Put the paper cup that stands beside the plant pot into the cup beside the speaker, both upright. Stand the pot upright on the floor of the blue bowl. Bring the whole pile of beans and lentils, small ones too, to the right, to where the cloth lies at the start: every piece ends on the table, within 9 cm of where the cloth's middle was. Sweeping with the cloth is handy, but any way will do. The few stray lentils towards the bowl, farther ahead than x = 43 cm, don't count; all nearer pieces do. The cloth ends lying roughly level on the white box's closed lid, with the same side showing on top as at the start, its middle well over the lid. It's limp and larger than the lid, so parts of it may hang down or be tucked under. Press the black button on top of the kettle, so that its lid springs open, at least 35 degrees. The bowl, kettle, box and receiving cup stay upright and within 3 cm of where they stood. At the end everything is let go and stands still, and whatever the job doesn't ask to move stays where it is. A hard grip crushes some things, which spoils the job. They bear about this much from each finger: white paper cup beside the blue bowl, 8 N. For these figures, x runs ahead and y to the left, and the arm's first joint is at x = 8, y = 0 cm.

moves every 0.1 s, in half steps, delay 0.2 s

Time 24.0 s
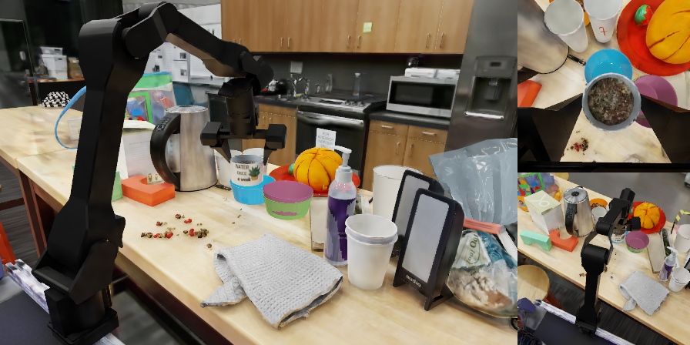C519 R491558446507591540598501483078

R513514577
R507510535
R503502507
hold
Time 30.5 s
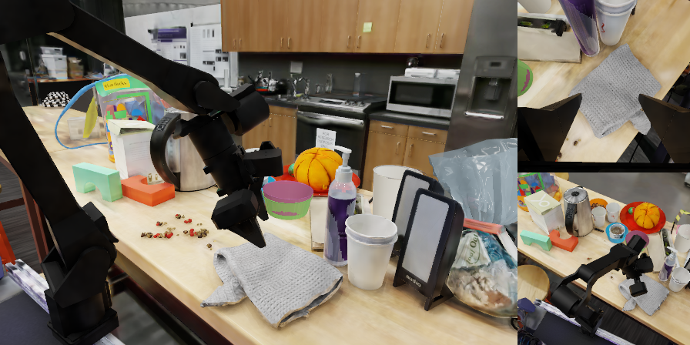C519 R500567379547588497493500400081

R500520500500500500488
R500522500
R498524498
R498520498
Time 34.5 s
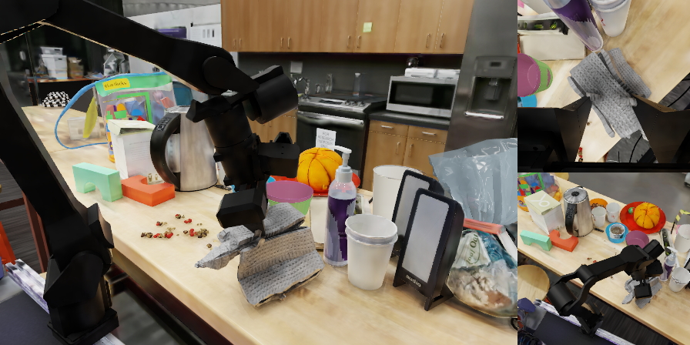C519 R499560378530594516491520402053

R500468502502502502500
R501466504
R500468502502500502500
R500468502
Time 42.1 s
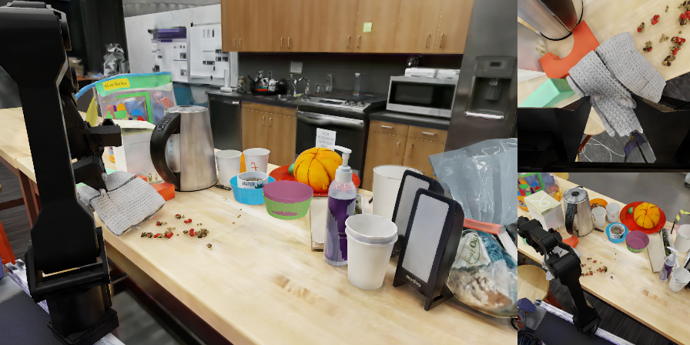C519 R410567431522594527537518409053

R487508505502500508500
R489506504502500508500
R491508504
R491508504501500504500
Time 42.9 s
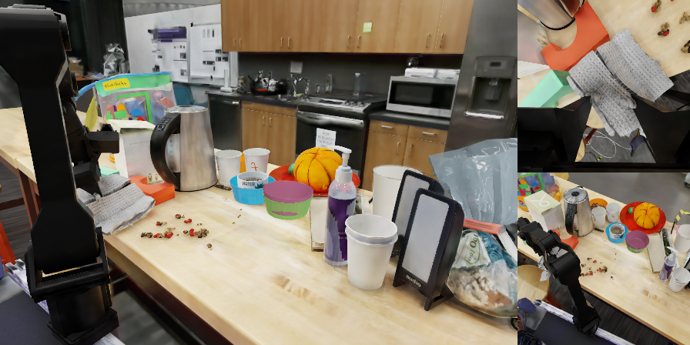C519 R406569433514594530535523409053

R494508501
R494508503
R494508503
R494508503
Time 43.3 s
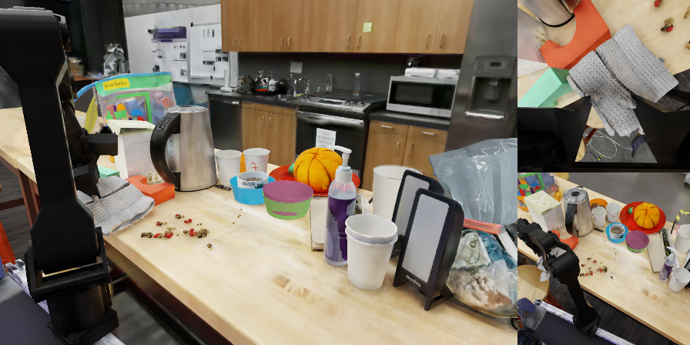C519 R405571433514594530535523409053

R494506501
R494506501
R496504501
hold
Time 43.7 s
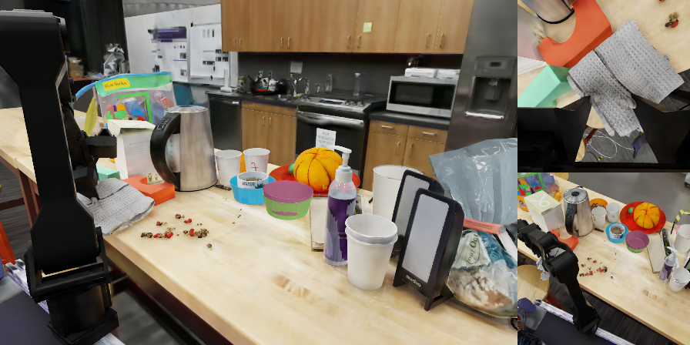C519 R404572433514594530535523409053

hold
hold
hold
hold
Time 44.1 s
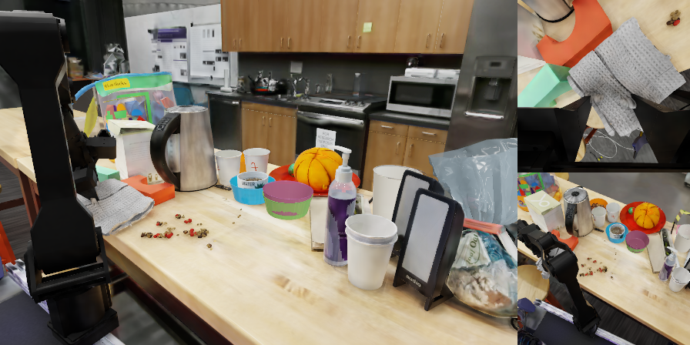C519 R403572433514594530535523409053

R511502496
R523502492
R528502486500502500500
R528502486
R526504487
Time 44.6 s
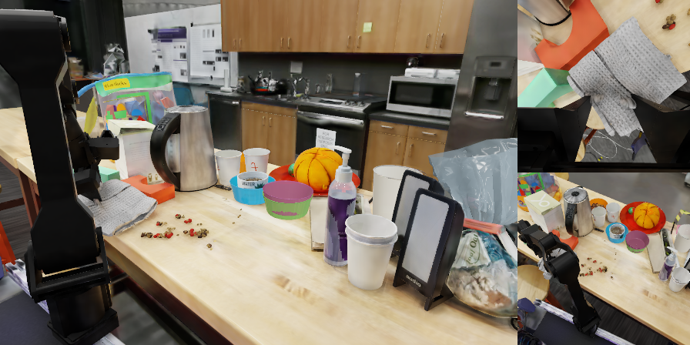C519 R407573432515594530534523409053

R528502488500502500500
R528502488
R522504490
R520502490
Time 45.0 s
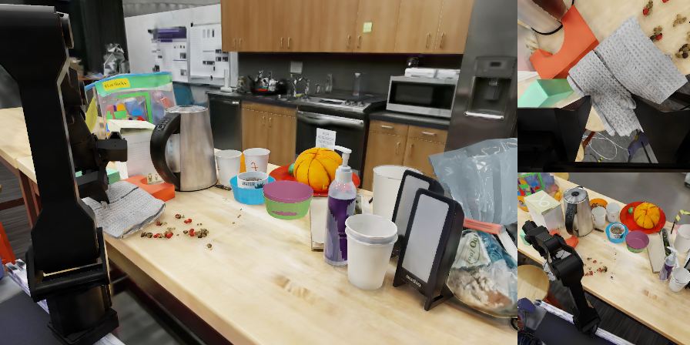C519 R412573430515594530533524408053

R524502489500502500500
R528502486
R528502486
R528500488500502500500
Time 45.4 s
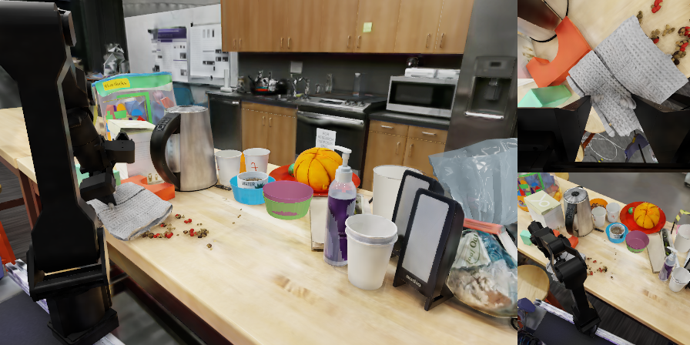C519 R417573428515594530532524408053

R528502488
R528502488
R520502490500502500500
R520500490
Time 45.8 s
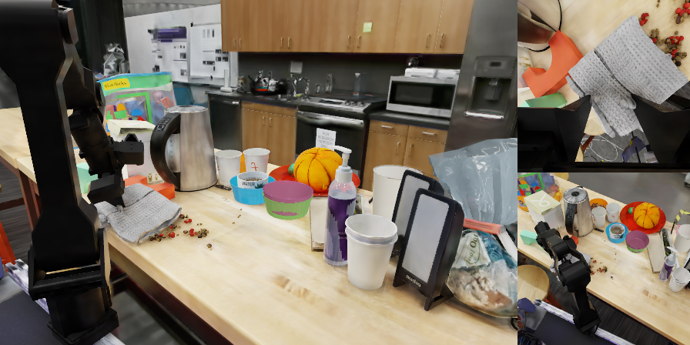C519 R422573426515594530531524408053

R522502488498504500500
R528502484498506500500
R528502484
R528500484500504500500
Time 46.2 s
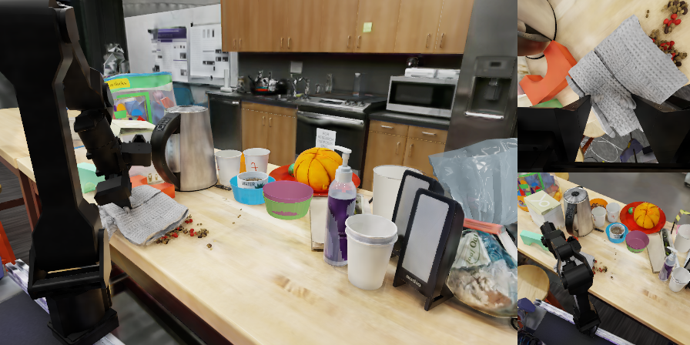C519 R427573423516594529528524407053

R526500487500504498500
R526502485500506500500
R520502488
R520500488500504500500
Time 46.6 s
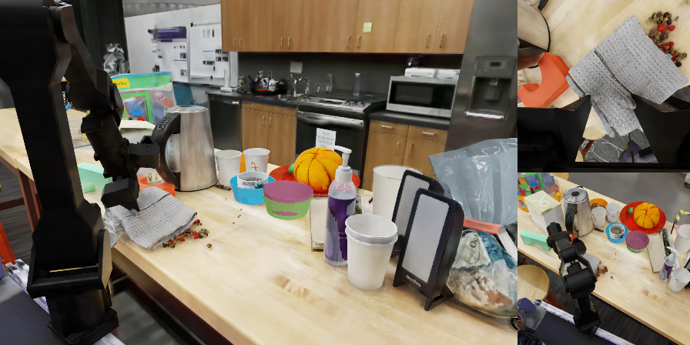C519 R432573421517594528525524406053

R522500486
R525502483500504500500
R525502481500504500500
R525500483500506500500
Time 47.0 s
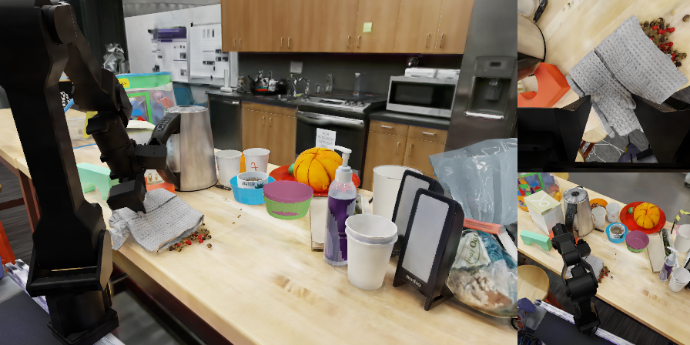C519 R437573418518594528522524406053

R523500483
R525502483498504500500
R520502486
R518500486500504500500
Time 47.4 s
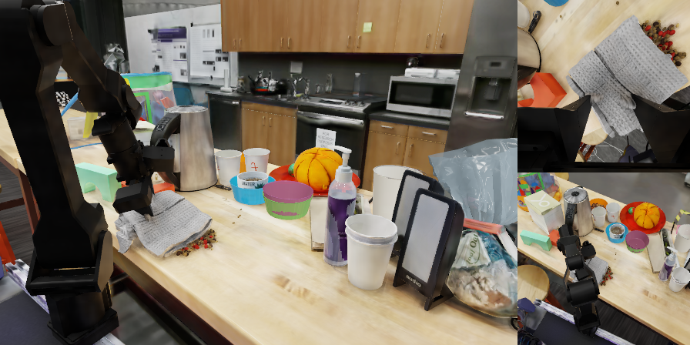C519 R441573415519594528519524405053

R521500484500506500500
R525500481
R522502479500504500500
R523502481500504500500
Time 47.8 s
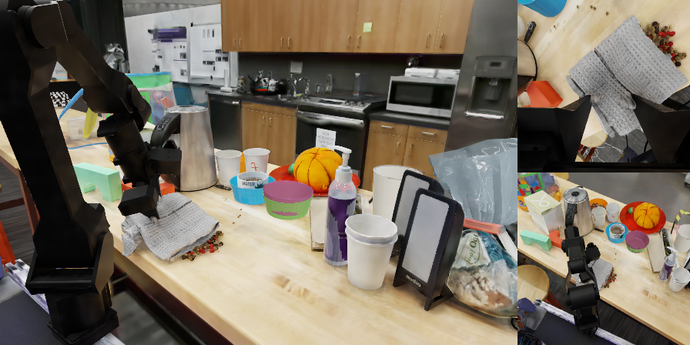C519 R446573412520594527515524404053

R523502481500506500500
R525500483
R520500486500504500500
R518500486
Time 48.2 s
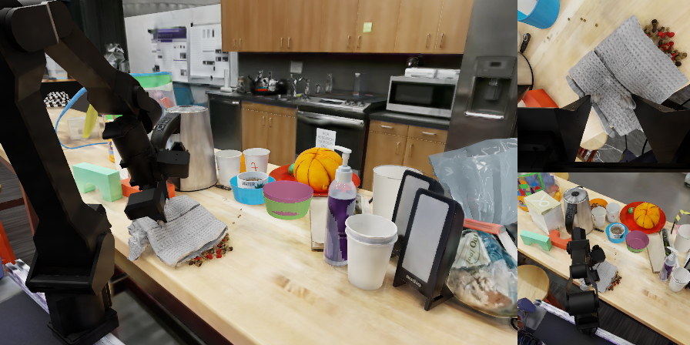C519 R451573408521594526512524404053

R519500484500504500500
R525500483
R525502483500504500500
R525502483500506500500
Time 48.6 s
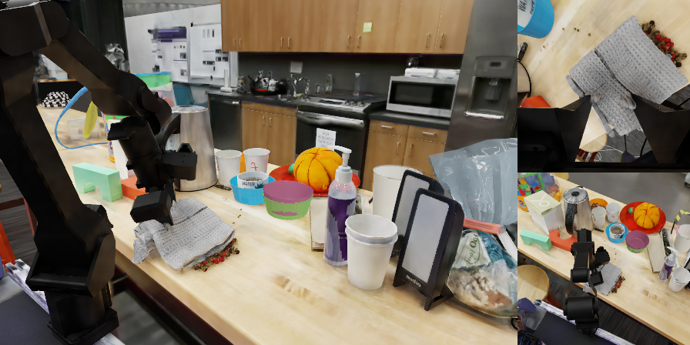C519 R455573406521594526509524403053

R525500483500506500500
R526500485500504500500
R520500488
R517502484498502500500
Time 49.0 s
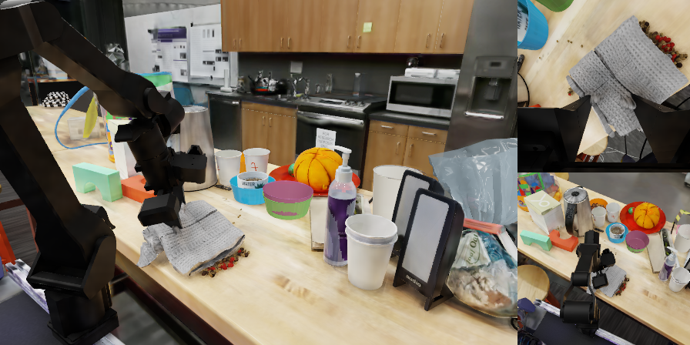C519 R460573403522594525506524403053

R519500484
R523502481500502500500
R523502481
R522500479500504500500
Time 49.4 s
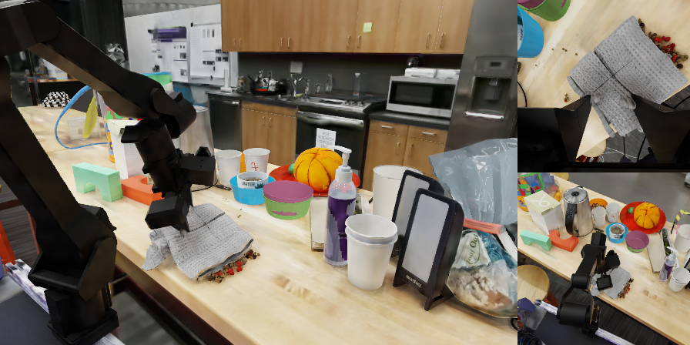C519 R465573400522594524505524403053

R522500479
R523500481
R518502486
R517500484
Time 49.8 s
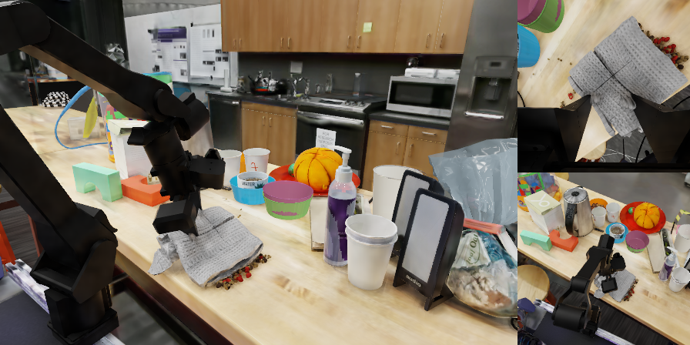C519 R469573396523594524503524403053

R519500482
R521502480
R521502480
R521500480
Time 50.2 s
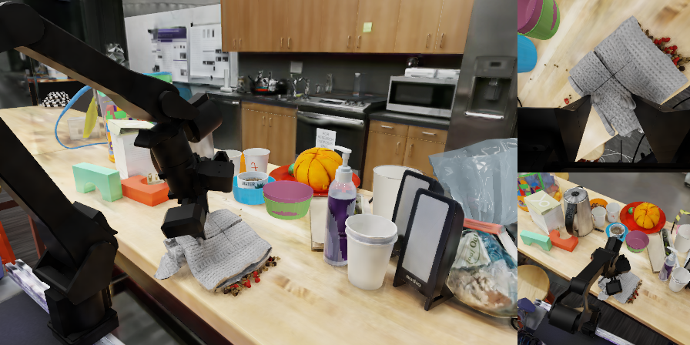C519 R473573392523594524503524403053

R513500485
R508490490
R508480490500500500500
R509478492
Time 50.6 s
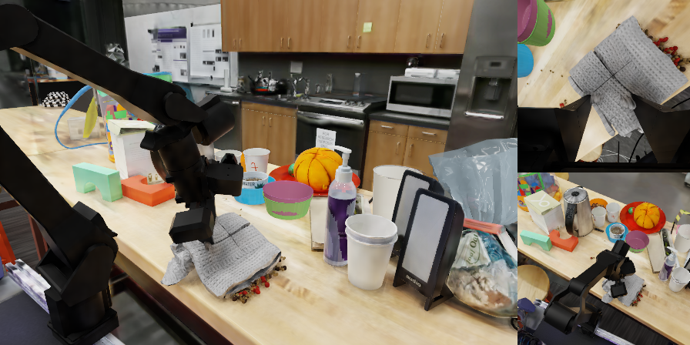C519 R476572389523594524503524403053

R504476497498500498500
R500472500497500496500
R500470500497500494500
R500470500495500495500
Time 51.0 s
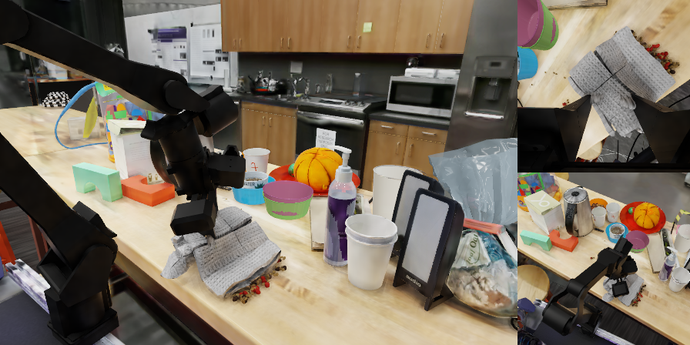C519 R477567389523594523503523403053

R500470500495500495500
R500478500
R500480500497500496500
R498476500495500495500
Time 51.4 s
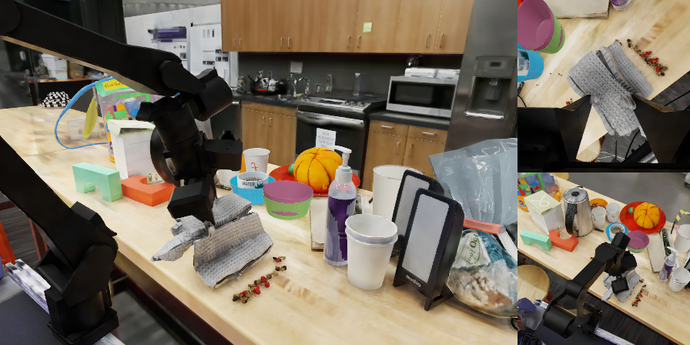C519 R477562389527594521504520402053

R498470502495500493500
R498470502495502493500
R496470503495500493500
R498470500493500493500
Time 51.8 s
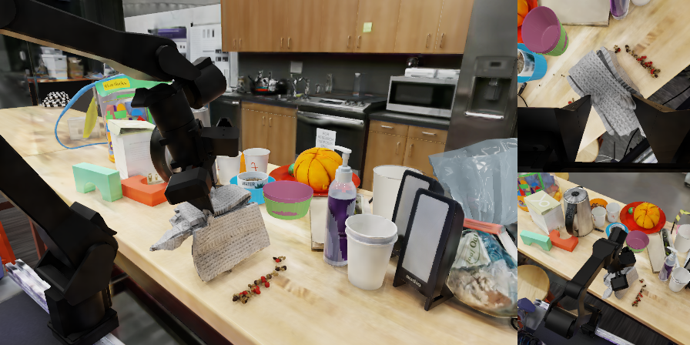C519 R477557389531594517504517402053

R498470500493500493500
R500478500495500495500
R500490500
hold
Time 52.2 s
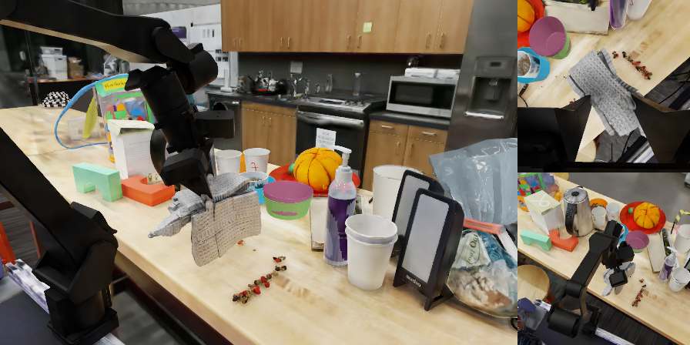C519 R476551389535593513505512401053

hold
hold
hold
hold
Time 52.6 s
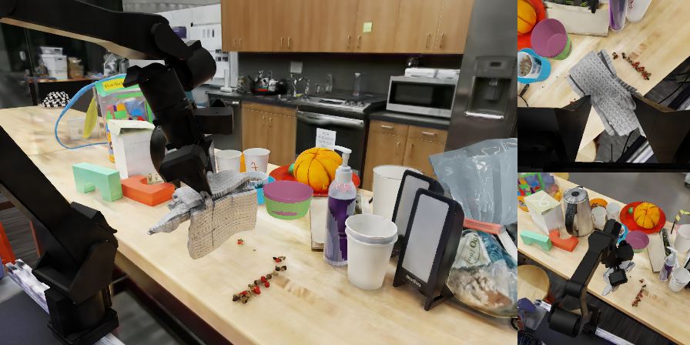C519 R477551389535593513505512401053

hold
hold
hold
hold
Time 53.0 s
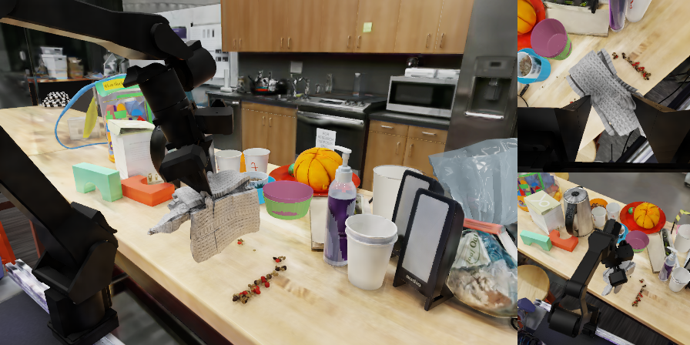C519 R477551389535593513505512401053

hold
hold
hold
hold
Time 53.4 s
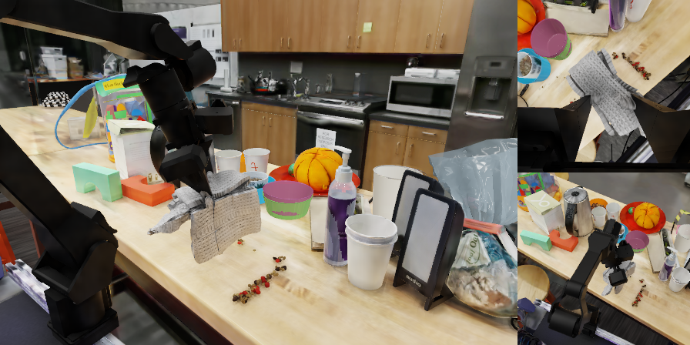C519 R477551389535593513505512401053

hold
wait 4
R494500511500494500500
R480496543500480500500
R459494581500460500500
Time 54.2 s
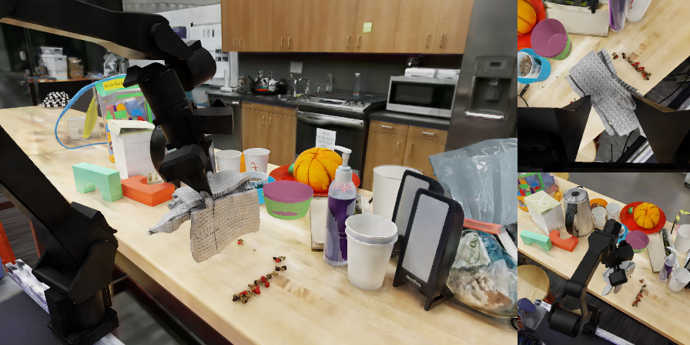C519 R476551390535593513506512401053

R433494609500444500500
R407498620500436500500
R386500616502434500500
R381502599502438500500
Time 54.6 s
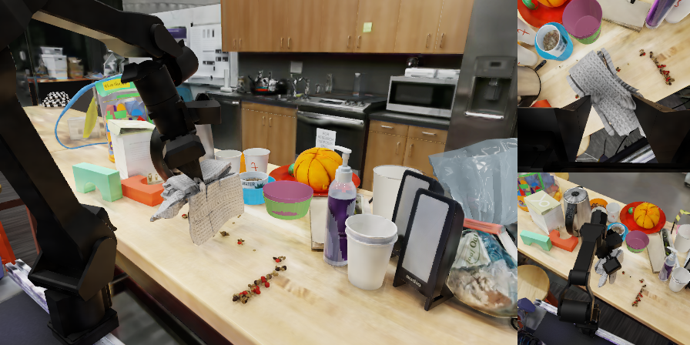C519 R464550409528593524539512409053

R394502573502450500500
R429502544500470500500
R470500516500488500500
R494500503
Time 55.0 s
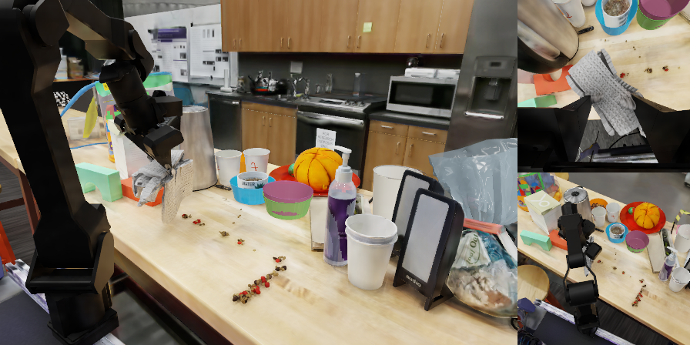C519 R445551423519593533567512427053

hold
hold
hold
hold
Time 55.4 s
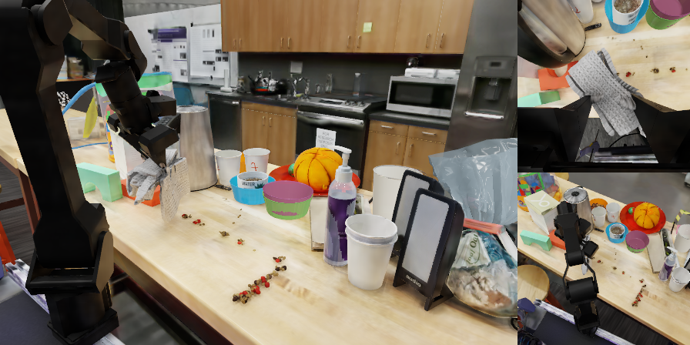C519 R443551424518593533569512429053

hold
hold
hold
hold
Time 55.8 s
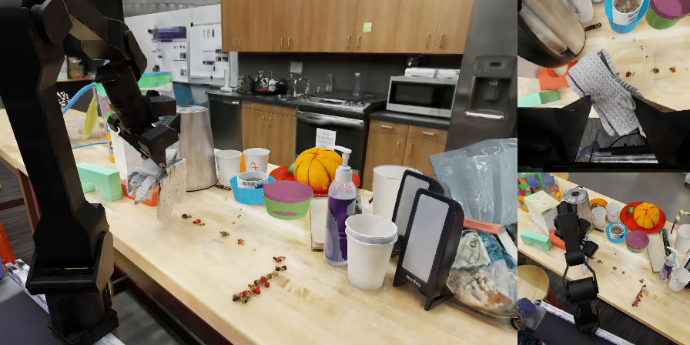C519 R443551424518593533569512429053

hold
hold
hold
hold
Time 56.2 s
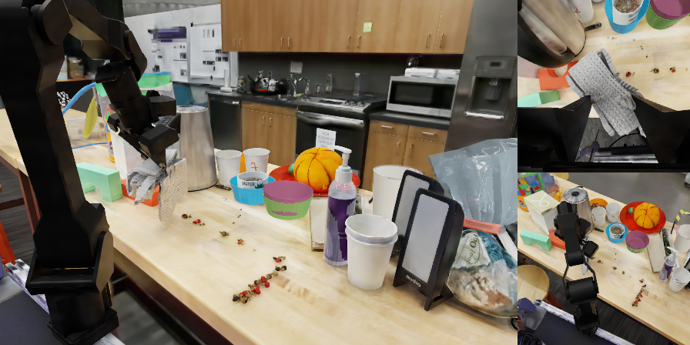C519 R443551424518593533569512429053

hold
R498512498
R493524495
R491530496
R491528496
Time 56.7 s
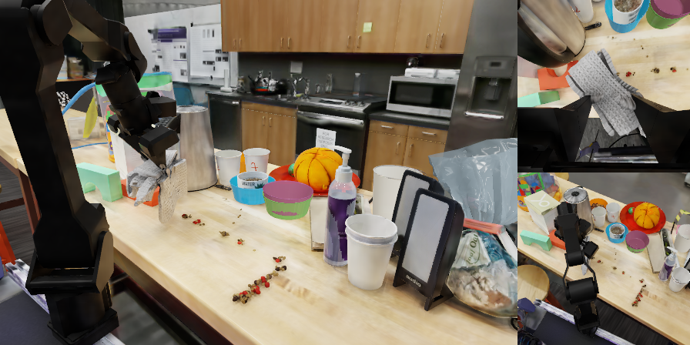C519 R442553423517593533569512429053

R493530495500504500500
R493530495
R495518497
R487508498
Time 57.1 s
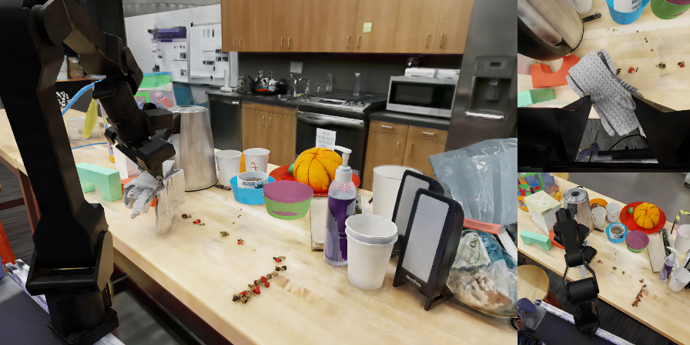C519 R440559423518593533568513428053

R475504499
R469506500
R472506501
R472504501
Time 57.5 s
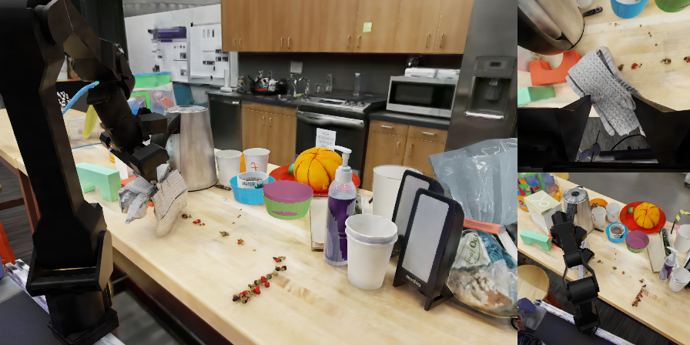C519 R436560422518593533568513428053

R472504501
R472504501
R472504501
R473510499498500502500
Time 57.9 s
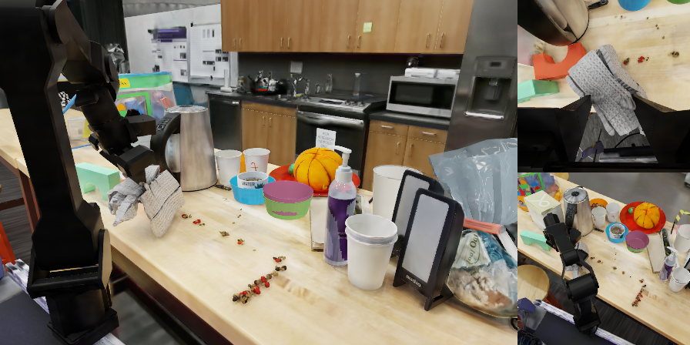C519 R430561423518593533568512428053

R476516501499500506500
R478520500499500506500
R476518501499500506500
R477518498499500506500
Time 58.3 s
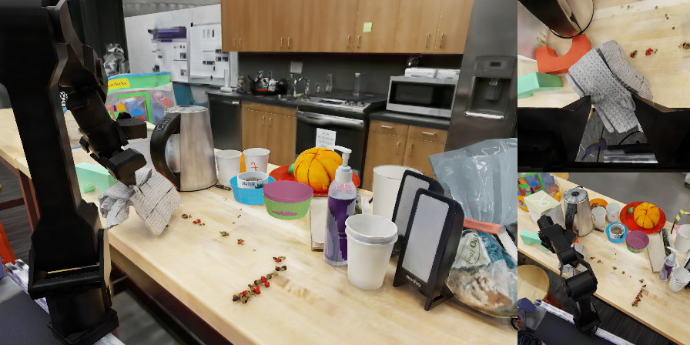C519 R425563423515593533568514428053

R480516500499500506500
R485512499
R485510499499500506500
R484510499500502508500
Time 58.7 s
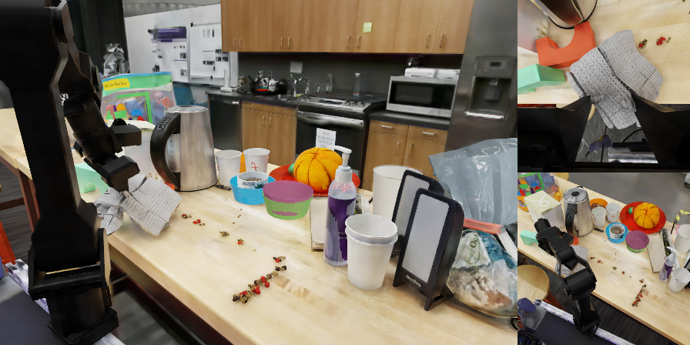C519 R421566423512594533568517428053

R484512499500502508500
R486510501502500508500
R488510500500500508500
R490508500499500506500
